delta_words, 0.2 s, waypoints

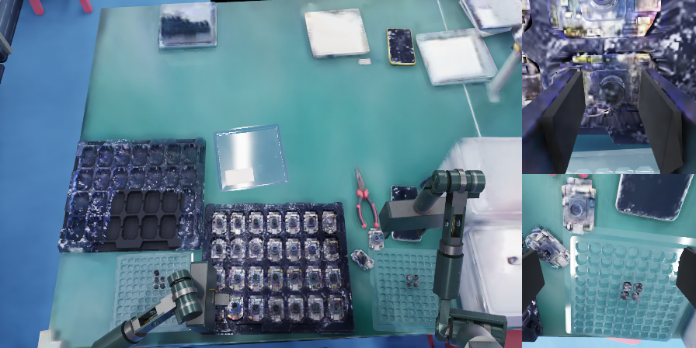R 347 1115 412, -1 100 -1, 100 1 7, 80. L -141 1206 245, 15 99 0, 0 0 -100, 31. Camera 1245, -2 89 46, 100 2 0

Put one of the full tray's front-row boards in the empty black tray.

R right 0 L down 2 tipaway 0 close 24
